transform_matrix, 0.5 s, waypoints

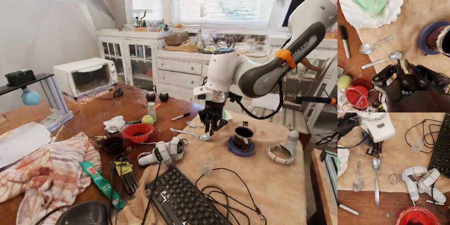R 530 -45 63, 3 -1 -100, -95 32 -3, 18. Camera 381 537 512, 45 -73 -52, -85 -52 -1
matrix: -0.316 -0.948 0.030 0.530 -0.949 0.316 -0.011 -0.045 0.001 -0.032 -0.999 0.063; gripper: 0.018

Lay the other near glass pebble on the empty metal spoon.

matrix: -0.043 -0.999 -0.003 0.631 -0.999 0.043 -0.002 -0.119 0.002 0.003 -1.000 0.073; gripper: 0.000
